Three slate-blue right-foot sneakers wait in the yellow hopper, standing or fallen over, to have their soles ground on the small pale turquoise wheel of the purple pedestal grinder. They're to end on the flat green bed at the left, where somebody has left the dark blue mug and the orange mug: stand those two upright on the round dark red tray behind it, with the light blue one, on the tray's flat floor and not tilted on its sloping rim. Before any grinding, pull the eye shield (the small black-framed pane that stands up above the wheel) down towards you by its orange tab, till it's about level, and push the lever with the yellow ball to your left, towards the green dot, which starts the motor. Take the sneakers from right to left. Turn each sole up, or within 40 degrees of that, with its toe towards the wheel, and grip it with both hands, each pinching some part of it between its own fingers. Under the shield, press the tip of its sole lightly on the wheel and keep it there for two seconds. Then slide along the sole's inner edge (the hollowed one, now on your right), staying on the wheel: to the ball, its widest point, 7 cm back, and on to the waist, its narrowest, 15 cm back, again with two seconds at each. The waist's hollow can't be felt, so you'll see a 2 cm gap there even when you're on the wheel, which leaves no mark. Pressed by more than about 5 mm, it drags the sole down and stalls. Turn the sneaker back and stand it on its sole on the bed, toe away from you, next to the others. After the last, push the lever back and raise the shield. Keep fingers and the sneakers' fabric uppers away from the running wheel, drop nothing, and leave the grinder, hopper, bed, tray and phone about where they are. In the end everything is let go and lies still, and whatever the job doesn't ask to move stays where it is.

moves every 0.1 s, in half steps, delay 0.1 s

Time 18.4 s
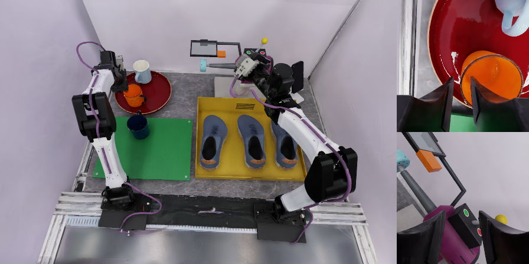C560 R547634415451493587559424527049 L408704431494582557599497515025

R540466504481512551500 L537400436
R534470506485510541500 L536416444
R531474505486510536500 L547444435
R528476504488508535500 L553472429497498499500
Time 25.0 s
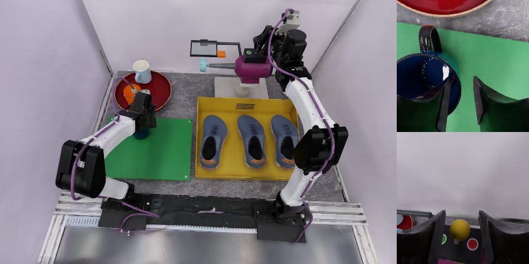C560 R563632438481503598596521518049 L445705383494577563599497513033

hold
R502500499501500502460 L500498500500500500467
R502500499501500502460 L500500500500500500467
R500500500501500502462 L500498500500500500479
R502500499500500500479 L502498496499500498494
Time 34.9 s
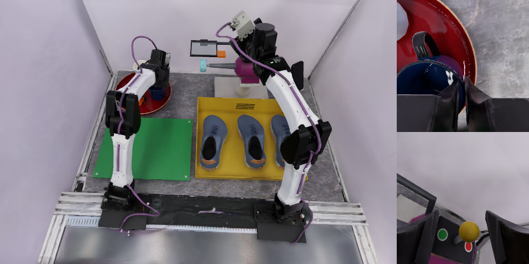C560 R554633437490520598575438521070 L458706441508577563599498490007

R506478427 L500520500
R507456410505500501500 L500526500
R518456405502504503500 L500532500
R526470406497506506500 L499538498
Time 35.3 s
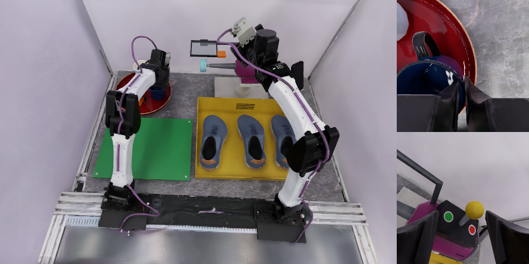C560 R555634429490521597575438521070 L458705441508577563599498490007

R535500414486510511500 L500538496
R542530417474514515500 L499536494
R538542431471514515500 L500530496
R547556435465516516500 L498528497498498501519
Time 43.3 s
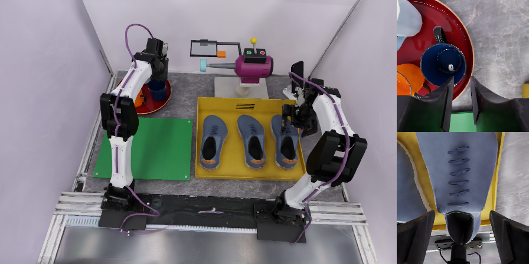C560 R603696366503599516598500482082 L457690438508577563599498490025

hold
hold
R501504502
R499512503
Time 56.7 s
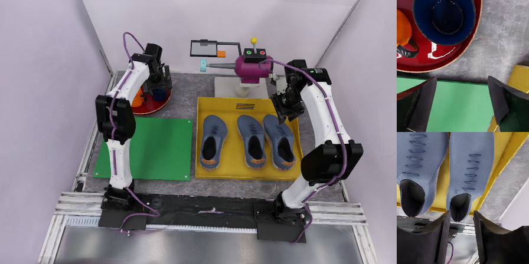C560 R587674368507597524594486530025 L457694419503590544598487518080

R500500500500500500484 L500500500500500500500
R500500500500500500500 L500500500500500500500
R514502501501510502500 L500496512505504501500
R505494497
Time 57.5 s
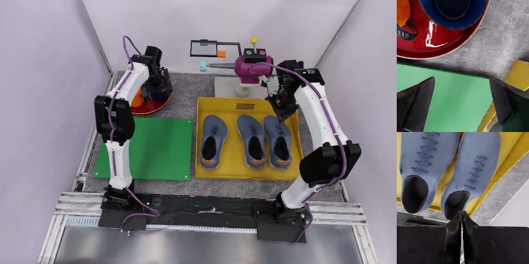C560 R583674368507597524590484541000 L456695415502592539596487525083

R506486494
R506486494
R503486494
R503488494
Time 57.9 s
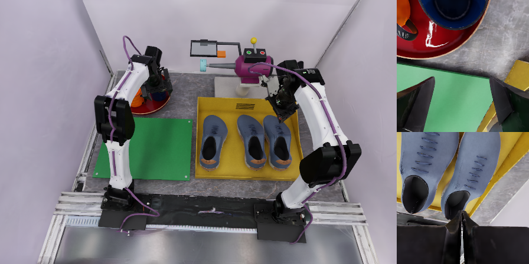C560 R583674368506597524590484541000 L456695415502592539596487525083

R504490495
R503496498
hold
hold
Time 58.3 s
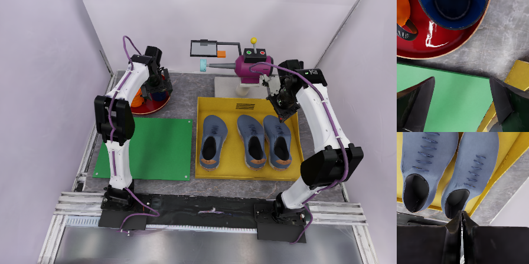C560 R583672368506596526590483540000 L456695415502592539596487525083

hold
hold
hold
hold
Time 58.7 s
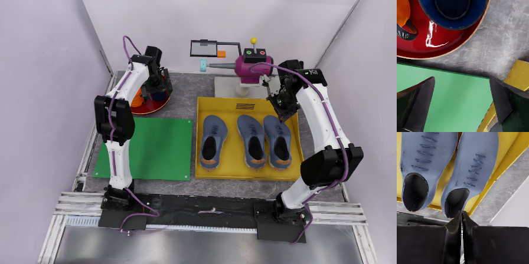C560 R584672367507596526590483540000 L456695415502592539596487525083

hold
hold
hold
hold
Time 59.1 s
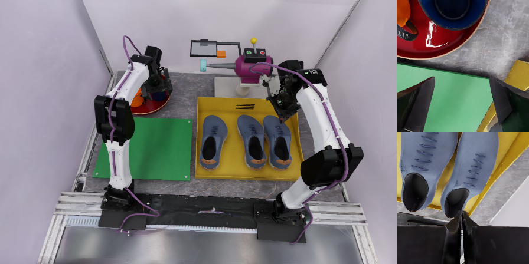C560 R584672367507596526590483540000 L456695415502592539596487525083

hold
hold
hold
hold
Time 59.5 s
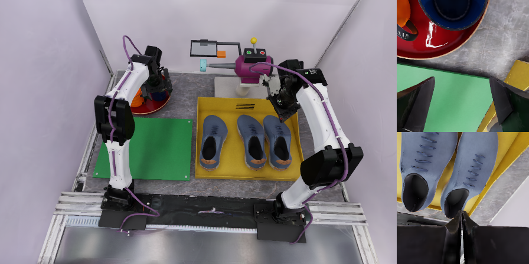C560 R584672368507596526590483540000 L456694415502592539596487525083

hold
hold
hold
hold
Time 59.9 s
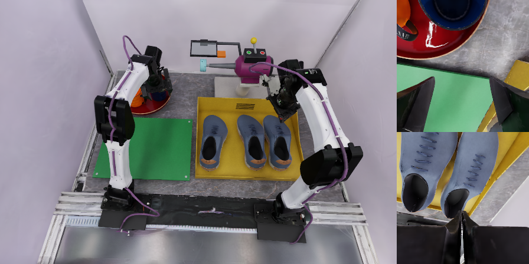C560 R584672368507596525590483540000 L456694415502592539596487525083

hold
hold
hold
hold
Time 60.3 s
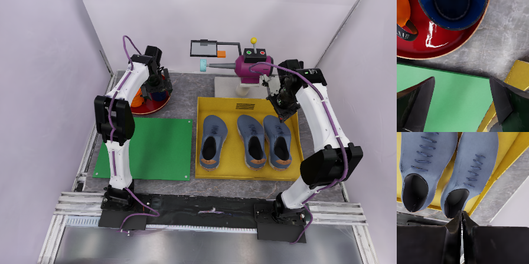C560 R584672368507596526590483540000 L456694415502592539596487525083

hold
hold
hold
hold
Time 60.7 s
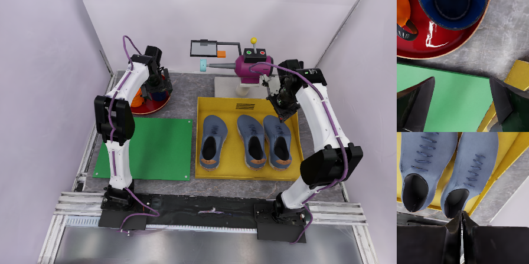C560 R584672368507596526590483540000 L456694415502592539596487525083

hold
hold
hold
hold
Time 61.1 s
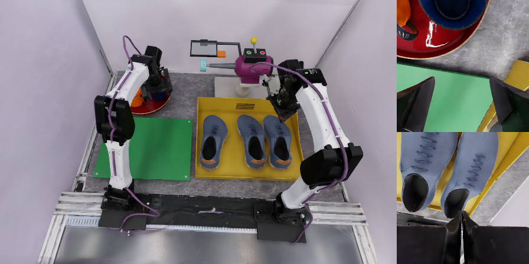C560 R584672368507596526590483540000 L456694415502592539596487525083

hold
hold
hold
hold
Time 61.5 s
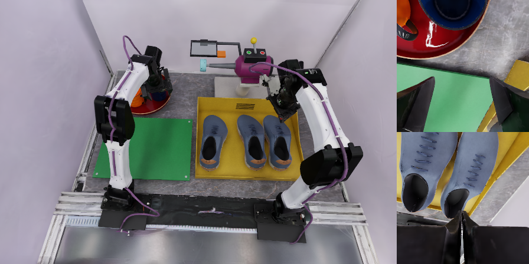C560 R584672368507596526590483540000 L456694415502592539596487525083

hold
hold
hold
hold
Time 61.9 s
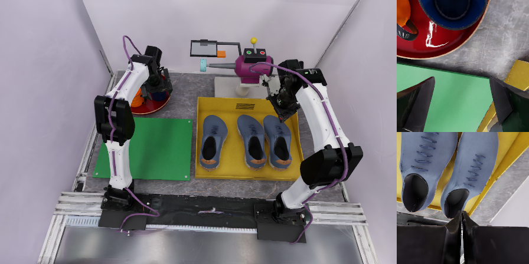C560 R584672368507596526590483540000 L456694415502592539596487525083

hold
hold
hold
hold
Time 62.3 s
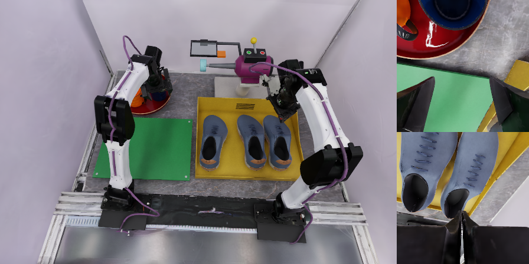C560 R584672368507596526590483540000 L456694415502592539596487525083

hold
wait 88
R512512493498514504500
R522524487496530509500
R533536481494544513500
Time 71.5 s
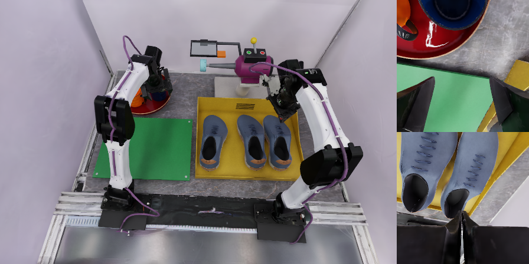C560 R584672368507596526591483538000 L456694415502592539596487525083

R540544474491552517500
R524530479495540515500
R517524481496536514540
R510522482499534514540
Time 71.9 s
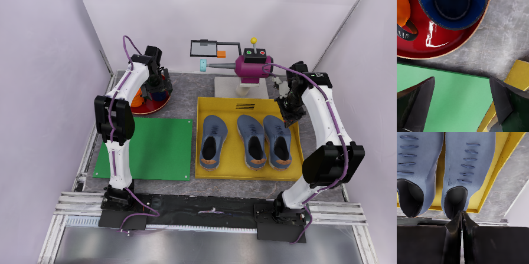C560 R590678365508598520597488519003 L456694415502592539596487525083

R513526478498534513540
R511520479497528511540
R507516484499524510540
R504514486499520510528
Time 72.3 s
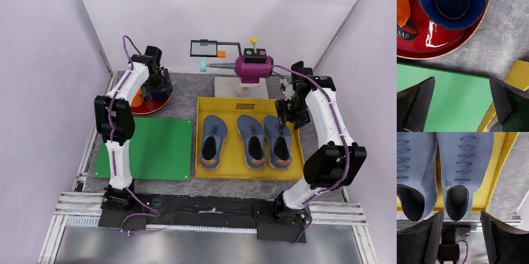C560 R592681363507598519600492506066 L456694415502592539596487525083

R507518484497522511506
R509518483496522509500
R509518483496522509500
R506518483496520509500
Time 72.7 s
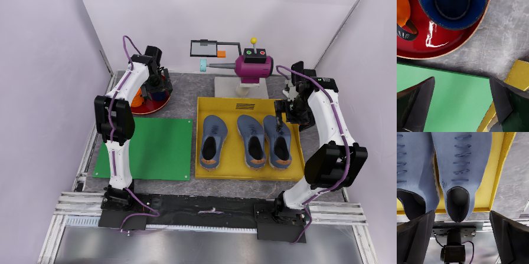C560 R593682363505598518600495497082 L456694415502592539596487525083

R502514485498516508500
R499508487499510505500
R497504488499506505500
R497504488500504504500
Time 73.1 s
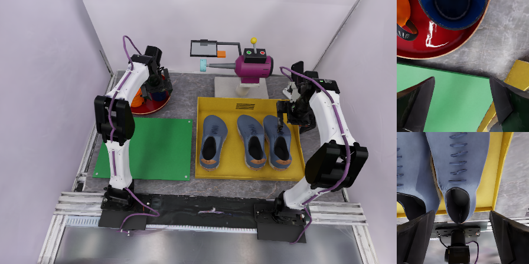C560 R594684362505598517600497491082 L456694415502592539596487525083

R496504486498504504500
R496504486
R497502488
R499502491
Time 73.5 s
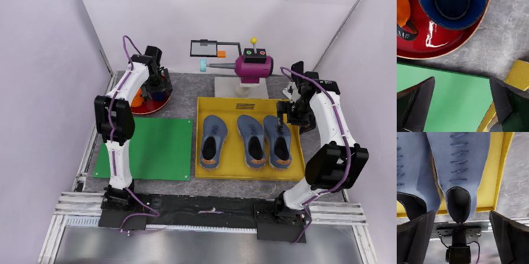C560 R594684362504598518600497490082 L456694415502592539596487525083

R500502493
R499502494
R499502494
R499502494
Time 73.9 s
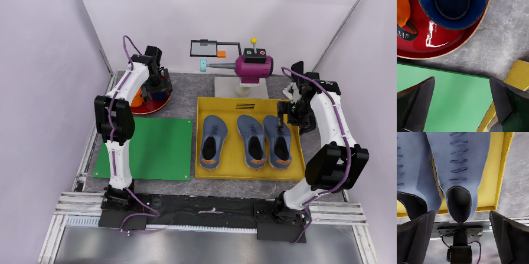C560 R594684361504598517599498489082 L456694415502592539596487525083

hold
hold
hold
hold
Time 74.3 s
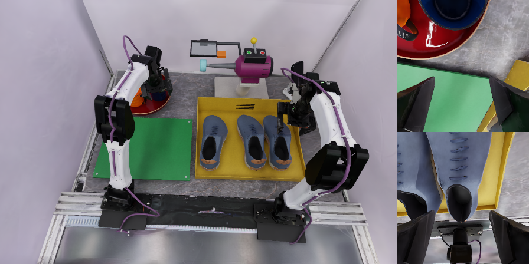C560 R594684360503599516599498489082 L456694415502592539596487525083

hold
hold
hold
hold
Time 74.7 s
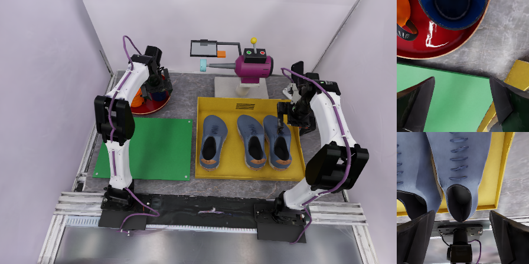C560 R594684360503599516599498489082 L456694415502592539596487525083

hold
hold
hold
hold
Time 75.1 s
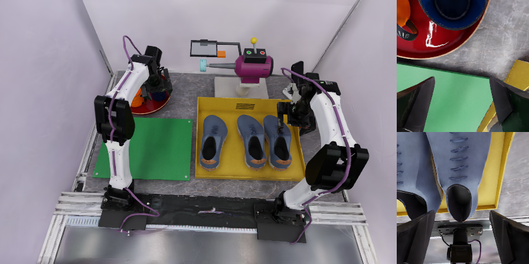C560 R594684360503599516599498489082 L456694415502592539596487525083

hold
hold
hold
hold
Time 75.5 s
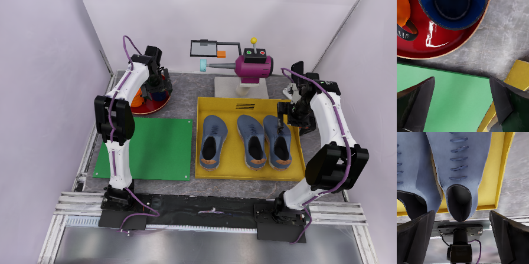C560 R594684360503599516599498489082 L456694415502592539596487525083

hold
hold
hold
hold
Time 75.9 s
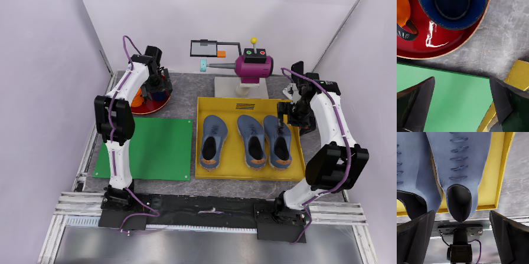C560 R594684360503599516599498489082 L456694415502592539596487525083

hold
hold
hold
hold
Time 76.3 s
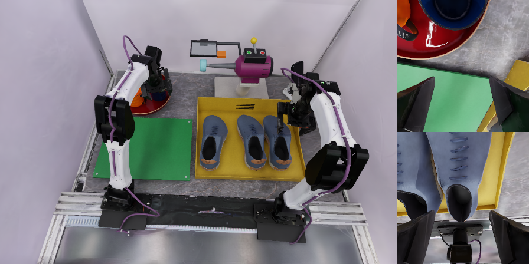C560 R594684360503599516599498489082 L456694415502592539596487525083

hold
hold
hold
hold
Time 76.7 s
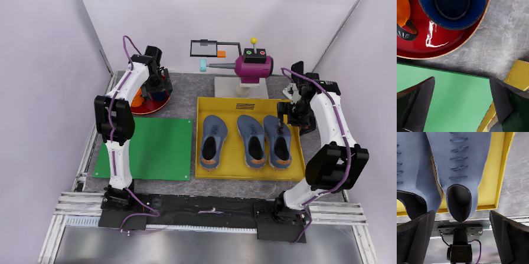C560 R594684360503599516599498489082 L456695415502592539596487525083

hold
hold
hold
hold
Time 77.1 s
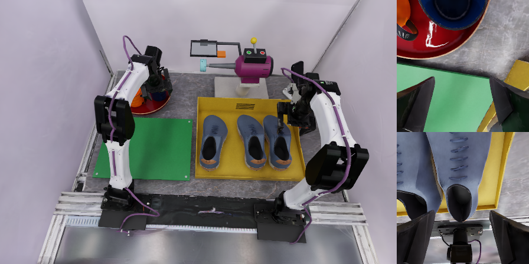C560 R594684360503599516599498489082 L456695415502592539596487525083

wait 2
R497516506
R495532512
R496532514502500499500
R497534518
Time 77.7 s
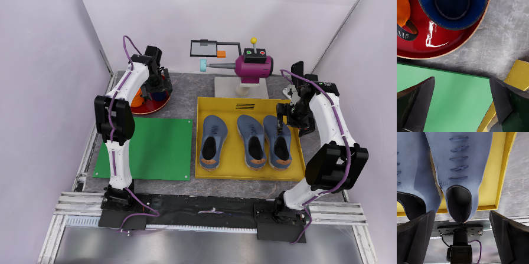C560 R594687360503599515599498489082 L456695415502592539596487525083

R497530523506502499500
R497532523
R498524520
R498522520
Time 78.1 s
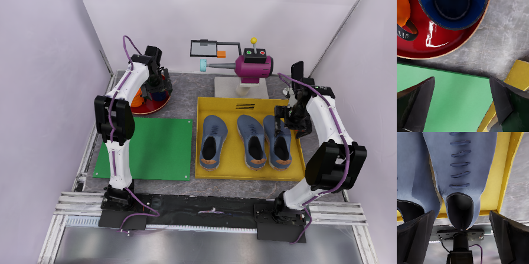C560 R593691361503599516599498489082 L456695415502592539596487525083

R498522520
R499524517
R499526517
R499528514
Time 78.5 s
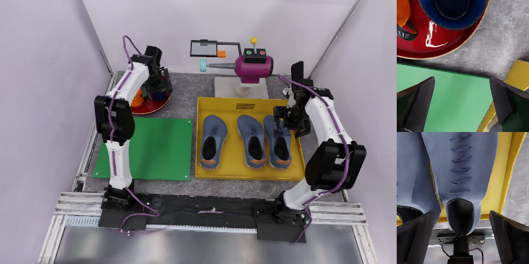C560 R593693362503598517599499489082 L456695415502592539596487525083

R498526513
R498520513
R498516513
R499514510
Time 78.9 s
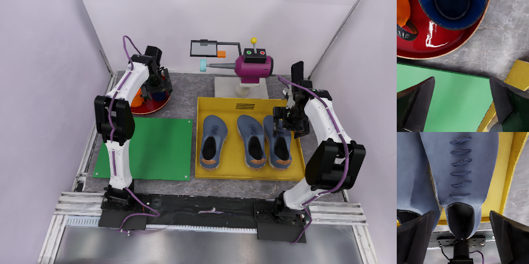C560 R593694363503598518599499489082 L456695415502592539596487525083

R499514510
R499514510
R498512508
R499506505
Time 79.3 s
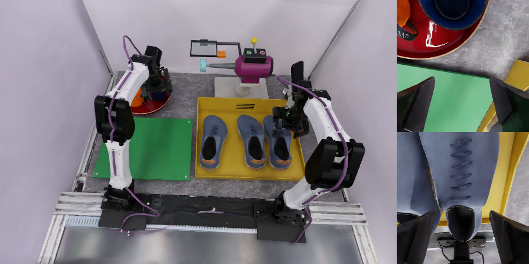C560 R593696363503598517599499489082 L456695415502592539596487525083

hold
hold
hold
hold
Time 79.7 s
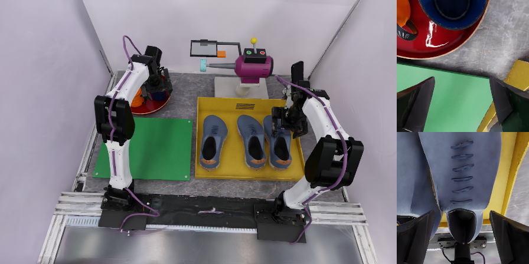C560 R593697364503599517599499488082 L456695415502592539596487525083

hold
hold
hold
hold
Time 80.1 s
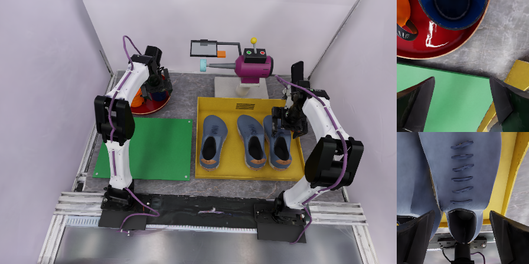C560 R593697364503599517599499488082 L456695415502592539596487525083

hold
hold
hold
hold
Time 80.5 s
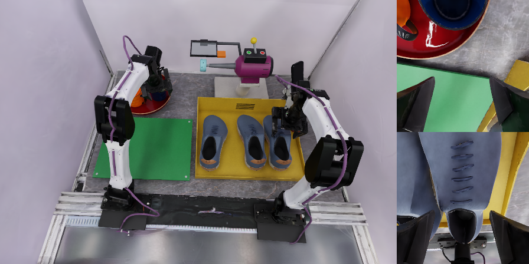C560 R593697364503599517599499488082 L456695415502592539596487525083

hold
hold
hold
R501504502
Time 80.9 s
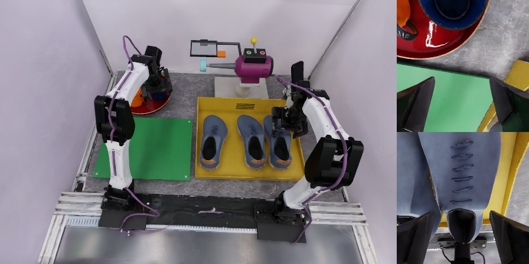C560 R593697364503599517599499488082 L456695415502592539596487525083

R502510503
R501518506
R502522508
R502524503
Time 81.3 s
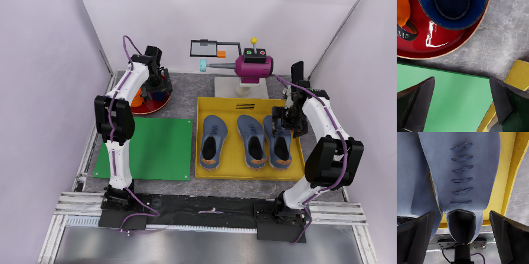C560 R593697365503598518599499488082 L456695415502592539596487525083

R500528500
R497534499
R497532499
R497534499
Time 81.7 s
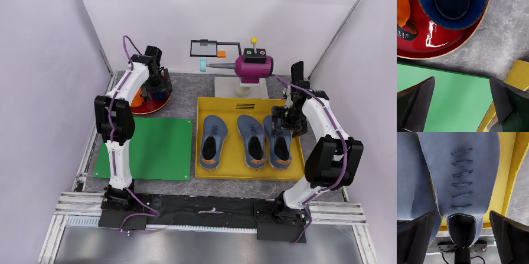C560 R593698366504598519599499488082 L456695415502592539596487525083

R495536499
R495532499
R494530497
R494524497
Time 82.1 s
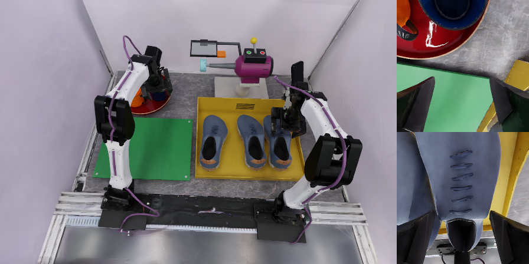C560 R593700366504598519599498488082 L456695415502592539596487525083

R494524497495500503460
R492522495495500503460
R492522495495500503460
R492522495495500503460
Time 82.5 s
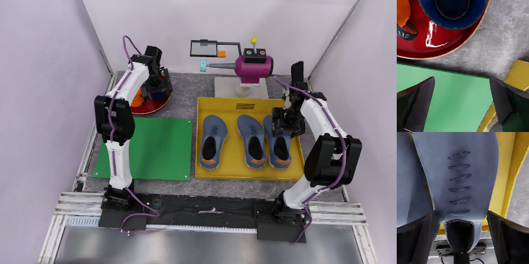C560 R594700366506598519599497488074 L456695415502592539596487525083

R492520495495500503460
R495520496495500503460
R495520496
R495520496
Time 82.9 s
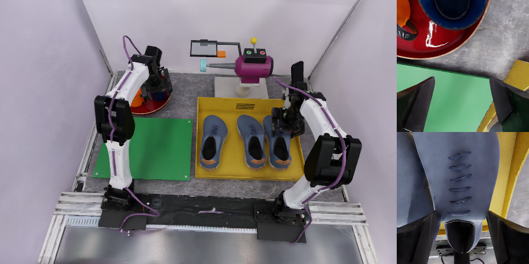C560 R594700366506598519599496488073 L456695415502592539596487525083

R495520496
R495520496
R495520496
R495520496
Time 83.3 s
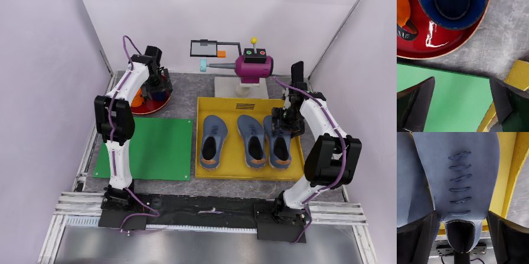C560 R594700366506598519599496488073 L456695415502592539596487525083

R495520496
R495520496
R495520496
R495520496
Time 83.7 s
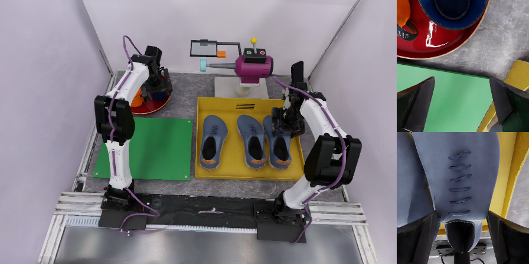C560 R594700366506598519599496488073 L456695415502592539596487525083

R495520496
R495520496
R495520496
R495520496
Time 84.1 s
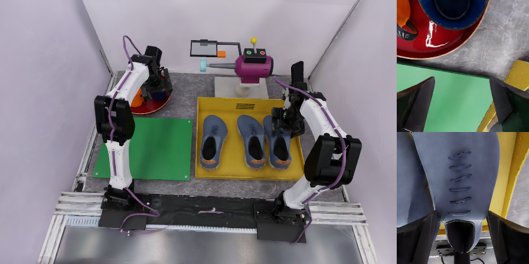C560 R594700366506598519599496488073 L456695415502592539596487525083

R495520496
R495520496
R495520496
R495520496
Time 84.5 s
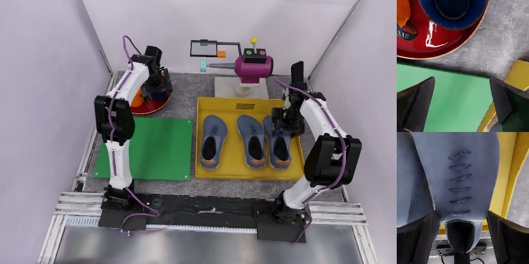C560 R594700366506598519599496488073 L456695415502592539596487525083

R495518496
R495520496
R495520496
R495508496
